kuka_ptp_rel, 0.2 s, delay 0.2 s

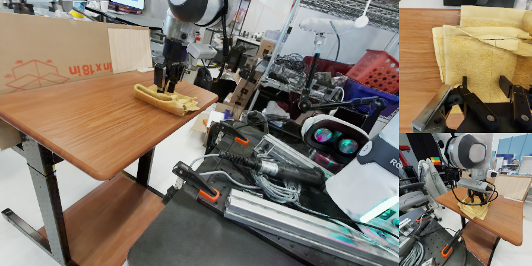R joints -12 30 3 -123 2 155 -15, 560 -80 21, 1 4 -100, -10 99 4, 60. Camera 226 427 270, 29 -81 -51, -84 -47 26

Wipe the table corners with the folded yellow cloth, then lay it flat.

PTP_REL {A1 2.28, A2 -0.32, A3 -0.06, A4 -0.53, A5 -0.45, A6 0.38, A7 2.37}
GRIP(61.2)
